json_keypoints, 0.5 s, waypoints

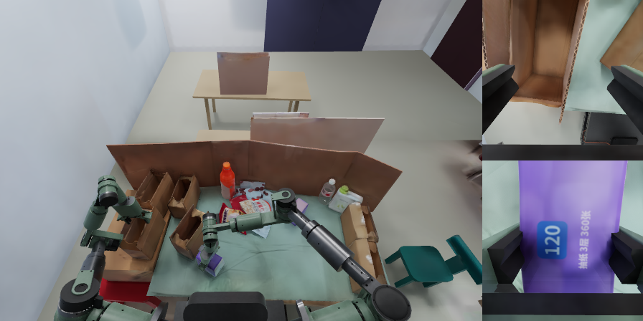R 295 133 95, 8 14 -99, 84 -54 0, 59. L 414 457 270, 1 0 -100, 4 -100 1, 75. Camera -77 -31 1254, 67 0 -75, -1 -100 -1
{"right": {"points": [285.1, 117.1, 213.4, 261.9, 154.7, 95.0, 328.4, 112.1, 94.8]}, "left": {"points": [411.8, 457.1, 389.9, 415.3, 408.9, 270.1, 411.8, 504.2, 269.6]}}

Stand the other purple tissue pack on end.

{"right": {"points": [242.6, -21.5, 218.0, 236.4, 5.3, 99.6, 268.3, -15.6, 99.4]}, "left": {"points": [410.7, 455.1, 389.5, 414.2, 407.0, 269.7, 410.7, 502.3, 269.3]}}
